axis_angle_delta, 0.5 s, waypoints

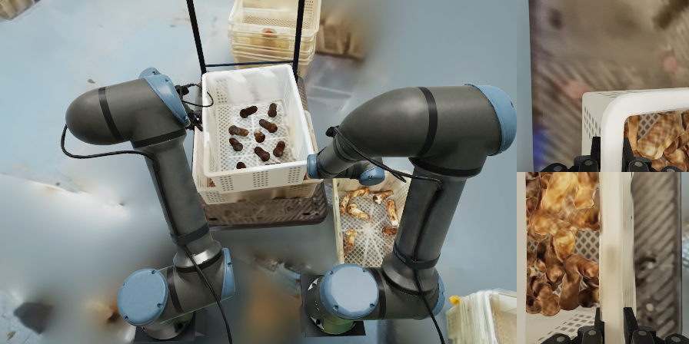R 485 -264 374, 14 36 -92, 5 -93 -36, 19. L 702 211 370, 3 -38 -92, 5 -92 38, 19. Camera -123 -35 1366, 52 0 -85, -3 -100 -1

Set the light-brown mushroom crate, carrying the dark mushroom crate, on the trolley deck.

right position: -0.2 0.0 -0.5; rotation: -0.01 1.00 -0.09 0.4; gripper: 0.0
left position: -0.1 0.0 -0.4; rotation: -0.14 0.89 0.44 0.2; gripper: 0.0
